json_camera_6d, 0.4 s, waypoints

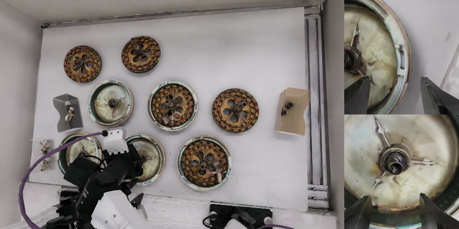R -129 160 627, 13 -24 96, 96 -21 -19, 44. L -111 247 611, 73 -30 62, 35 93 3, 46. Camera 698, -19 -9 -98
{"right": {"position": [-0.129, 0.160, 0.627], "rotation": [-0.248, -0.947, -0.206, 0.959, -0.211, -0.188], "gripper": 0.044}, "left": {"position": [-0.111, 0.247, 0.611], "rotation": [0.587, -0.194, -0.786, 0.353, 0.935, 0.033], "gripper": 0.046}}

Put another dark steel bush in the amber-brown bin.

{"right": {"position": [-0.124, 0.162, 0.655], "rotation": [-0.245, -0.947, -0.206, 0.960, -0.208, -0.185], "gripper": 0.045}, "left": {"position": [-0.097, 0.247, 0.641], "rotation": [0.587, -0.189, -0.787, 0.348, 0.937, 0.034], "gripper": 0.046}}
